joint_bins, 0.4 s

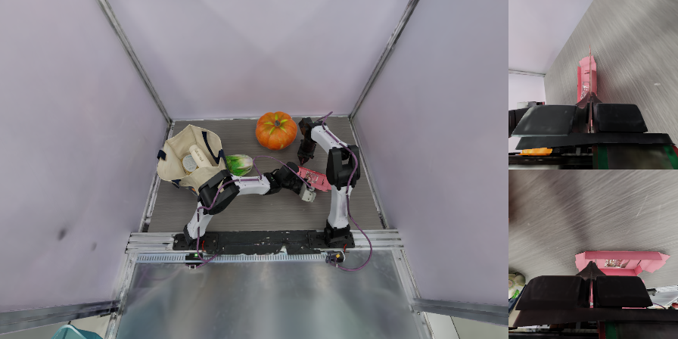R joints 11 122 99 -63 3 33, 386 -220 51, 7 -3 -100, -38 -92 1, 0. L joints -61 121 79 12 23 60, 241 -223 82, 2 -89 -46, -70 32 -64, 1. Camera -170 16 951, 50 2 -87, -1 -100 -3

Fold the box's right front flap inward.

130 130 132 129 131 130 0 128 128 128 128 128 128 0
